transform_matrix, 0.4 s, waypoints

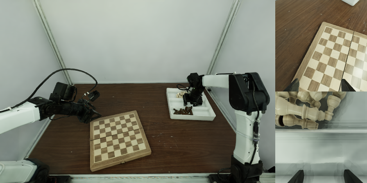R 442 -339 32, 22 0 -97, -6 -100 -1, 61. L 268 215 162, 44 -60 -67, -80 -60 2, 60. Camera -177 6 656, 78 0 -63, -1 -100 -1
right matrix: 0.972 -0.064 0.224 0.442 -0.066 -0.998 -0.002 -0.339 0.224 -0.013 -0.975 0.032; gripper: 0.061
left matrix: 0.415 -0.796 0.440 0.268 -0.528 -0.604 -0.597 0.215 0.741 0.016 -0.671 0.162; gripper: 0.060

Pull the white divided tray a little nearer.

right matrix: 0.971 -0.072 0.227 0.414 -0.068 -0.997 -0.022 -0.344 0.228 0.006 -0.974 0.040; gripper: 0.060
